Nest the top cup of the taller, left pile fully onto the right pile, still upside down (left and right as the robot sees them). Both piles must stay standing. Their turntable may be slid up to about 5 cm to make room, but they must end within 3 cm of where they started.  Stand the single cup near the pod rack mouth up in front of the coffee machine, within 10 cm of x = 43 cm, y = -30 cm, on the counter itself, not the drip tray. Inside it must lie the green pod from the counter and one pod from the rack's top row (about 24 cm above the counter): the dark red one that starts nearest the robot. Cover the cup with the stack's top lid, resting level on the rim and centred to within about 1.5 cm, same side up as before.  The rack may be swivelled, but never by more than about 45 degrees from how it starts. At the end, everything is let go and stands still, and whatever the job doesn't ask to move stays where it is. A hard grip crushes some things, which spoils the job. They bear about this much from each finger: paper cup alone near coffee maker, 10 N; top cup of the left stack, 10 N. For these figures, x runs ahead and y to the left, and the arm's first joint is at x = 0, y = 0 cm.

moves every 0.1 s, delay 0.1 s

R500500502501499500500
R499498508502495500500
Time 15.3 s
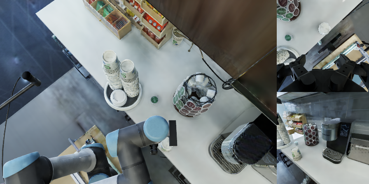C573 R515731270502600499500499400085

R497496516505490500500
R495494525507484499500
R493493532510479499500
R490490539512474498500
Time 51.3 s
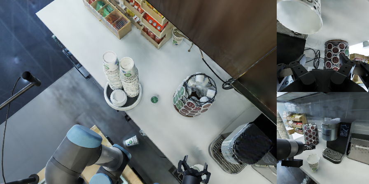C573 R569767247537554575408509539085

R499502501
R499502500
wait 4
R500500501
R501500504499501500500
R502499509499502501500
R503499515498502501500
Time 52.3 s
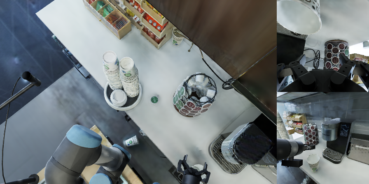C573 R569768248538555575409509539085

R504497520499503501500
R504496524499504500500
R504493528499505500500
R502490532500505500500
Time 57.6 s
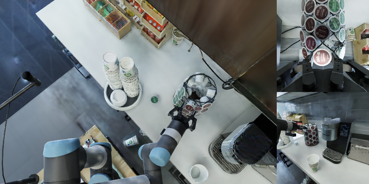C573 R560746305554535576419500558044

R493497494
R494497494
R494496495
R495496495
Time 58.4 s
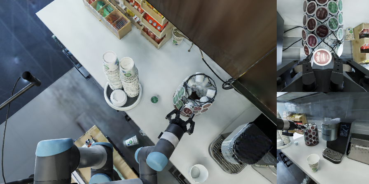C573 R557743301555534576419500558044

R497489499
R498487499
R499493499
R500498500
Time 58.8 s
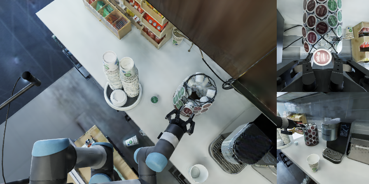C573 R557740301554534576419500558044

hold
hold
R502501498499501501490
R509504491498504504490
R519509482497507509490
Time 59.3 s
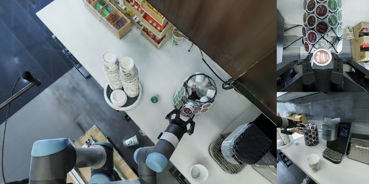C573 R557740300555535576419499559044

R527513473496510513490
R530516465494513517490
R528519458493514519490
R524521453492515521490
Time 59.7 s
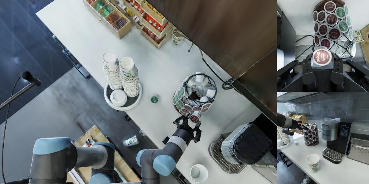C573 R566745290557549566428490569044

R517521452492514522490
R510519453492514521490
R503516457493512519490
R498513463494510516490
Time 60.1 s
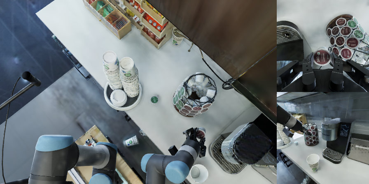C573 R572753273550570551446480582044

R496509472495507513490
R496505482497504509490
R498501492499502504490
R500500497
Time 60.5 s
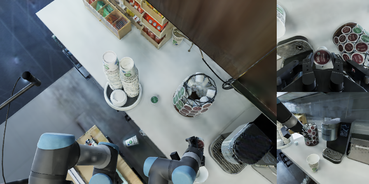C573 R571756264543580543456477587044

hold
hold
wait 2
R502503495498501502490
R506509483494503508490
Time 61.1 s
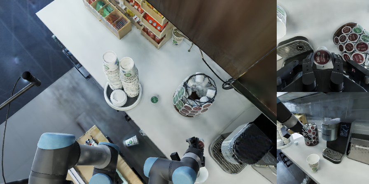C573 R571756263543580542457477587044

R511517466488506516490
R513521451482507522490
R510521442478507526490
R505517439477505527490
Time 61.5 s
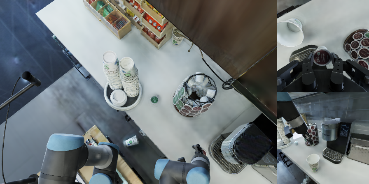C573 R574762250527593526467484593044

R500511443478504526490
R498505453482502521490
R498501469488501514490
R499500486495500506490
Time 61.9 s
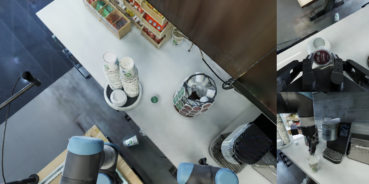C573 R575765231498600500474499597044

R500501496
hold
hold
hold
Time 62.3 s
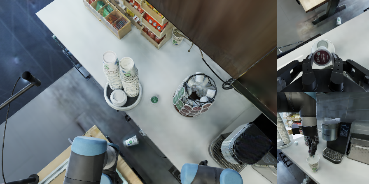C573 R574765229495600498474501597044

hold
R500515501
R500541502
R499552502
R499535502
R499511501
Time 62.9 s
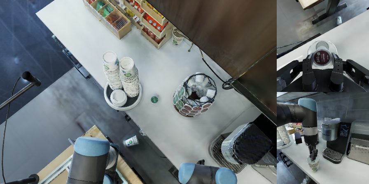C573 R574778229495600498474501597044

hold
hold
hold
R500501500500500501516
R500501500500500501516
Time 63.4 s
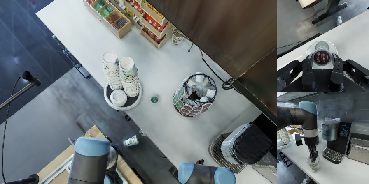C573 R574779229495600498474501597044

R500500500500500500516
R500499500500500500508
hold
hold
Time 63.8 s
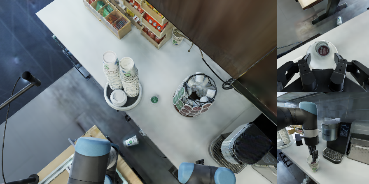C573 R574779229494600498474501597060

hold
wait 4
R500494500
R500488500
R500486500
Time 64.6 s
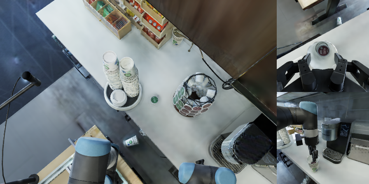C573 R574778229494600498474501597060

R500485500
R500484500
R500485500
R500491500
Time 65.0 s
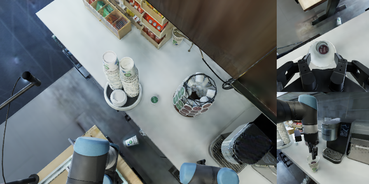C573 R574773229494600498474501597060

R500496500
hold
hold
hold
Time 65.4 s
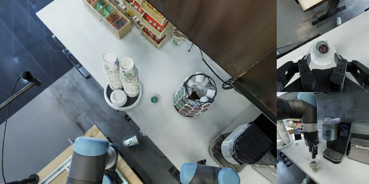C573 R574772229494600498474501597060

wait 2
R487502532503489497500
R458507587509468493500
R442509607511460491500
R459506568508474494500
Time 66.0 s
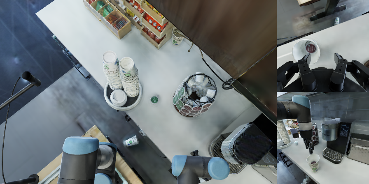C573 R563773253501600505446496584060

R486503520503492498500
hold
R499502501
R499502500
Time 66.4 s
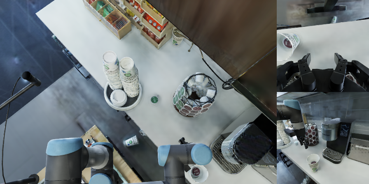C573 R559773258503600508441495580060

R499502500
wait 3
R497505516502494499500
R488514557507478496500
R468524608513458492500
R441529642518442488500
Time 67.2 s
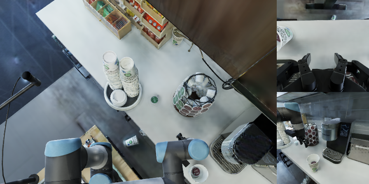C573 R557776270504599514428493569060

R453519597513460492500
R440516589513460492500
R433514579513462493500
R428514579513461492500
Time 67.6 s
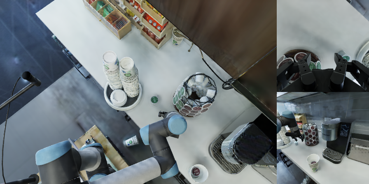C573 R537784309502594534402495518060

R464506534507482497500
R491502508502496499500
hold
hold
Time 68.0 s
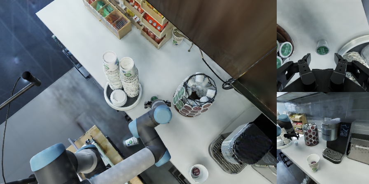C573 R523786323497591542400500493060

hold
hold
R500513506
R499537517
R497547521
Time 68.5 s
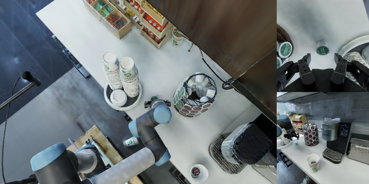C573 R524789325497591542400500493060

R497531514
R498509504
hold
hold
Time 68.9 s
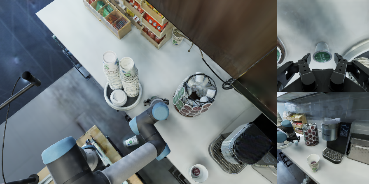C573 R523799329497591542400500493060

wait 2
R501500500500500500470
R500500500500500500470
R500500500500500500471
R500500500500500500486
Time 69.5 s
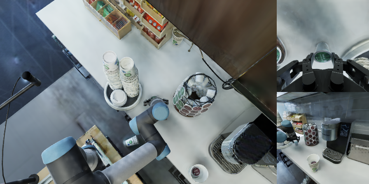C573 R523798329497591542400500493044

R501500500500500500486
R501500500500500500486
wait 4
R500494498
R500489495
R501484493
R501489496
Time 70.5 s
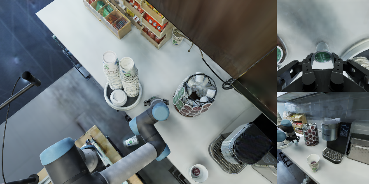C573 R523796328497591542400499493044

R501488497
R501487496
R501483494
R501488496
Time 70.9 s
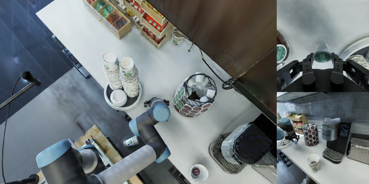C573 R523792325497591541400499493044

R500487497
R501486496
R501482495
R501487497
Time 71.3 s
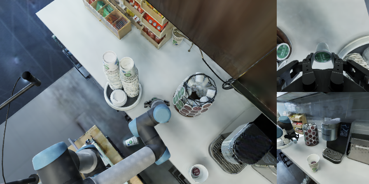C573 R523788324497591541400499493044

R500486499
R500485500
R500481500
R500487500
